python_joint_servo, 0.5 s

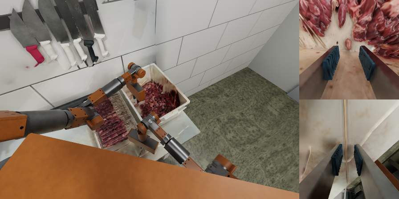R joints 127 -112 -144 -60 18 98 74, 267 84 38, 0 0 -100, -28 -96 0, 21. L joints -126 -98 124 -61 -15 95 8, 568 205 88, -1 -1 -100, -66 -75 2, 35. Torso joints 314. Base. Head 12 54. Camera 60 11 831, 57 11 -81, 20 -98 1
right.servo_j([2.218, -1.951, -2.508, -1.045, 0.321, 1.714, 1.286])
right.gripper.move(0.021)
left.servo_j([-2.198, -1.703, 2.167, -1.061, -0.260, 1.655, 0.134])
left.gripper.move(0.035)
torso.move(0.314)
base.move(0.000, 0.000, 0.000)
head.move(0.210, 0.942)

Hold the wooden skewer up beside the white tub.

left.servo_j([-2.185, -1.711, 2.174, -0.957, -0.250, 1.550, 0.149])
left.gripper.move(0.033)
head.move(0.209, 0.942)
